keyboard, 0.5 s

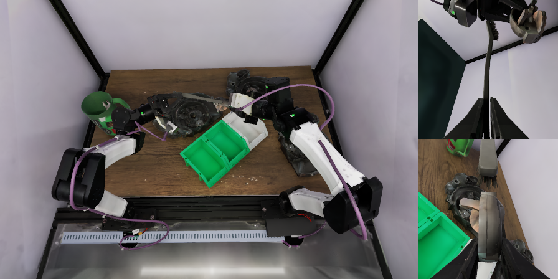R 72 639 464, -71 49 51, 21 -54 81, 22. L -110 586 461, 91 -25 34, 6 88 48, 6. Camera 916, -2 89 46, 100 2 0

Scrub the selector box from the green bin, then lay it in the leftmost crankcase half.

R> x22 L> w1 x6
